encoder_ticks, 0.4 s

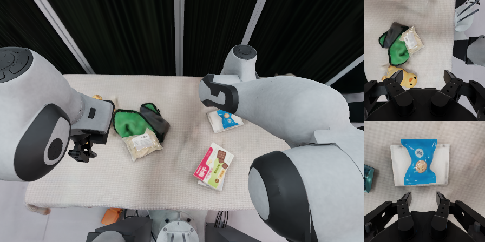R joints 17 33 -6 -111 7 144 119, 613 -132 58, 1 2 -100, -37 93 1, 53. L joints 1 -40 0 -153 1 113 46, 335 257 314, 0 2 -100, -100 1 0, 85. Camera 193 16 851, 37 2 -93, 8 -100 1
2236,2422,1977,787,2132,3682,3403,53,2055,1597,2044,307,2059,3338,2568,85

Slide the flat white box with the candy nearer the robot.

2240,2464,1971,827,2122,3678,3405,53,2055,1597,2044,307,2059,3338,2568,85
